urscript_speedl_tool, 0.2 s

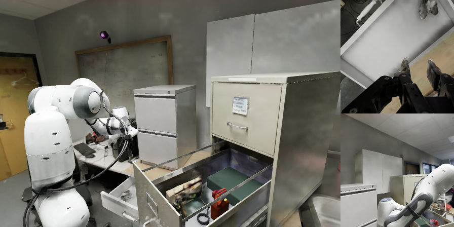R -284 527 995, 8 99 13, -29 -10 95, 33. Camera 806, -1 24 97, 100 4 0

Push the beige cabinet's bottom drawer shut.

speedl(in_tool([-0.089, -0.162, -0.160, 0.04, 0.12, -0.47]), a=5)
rq_move(187)
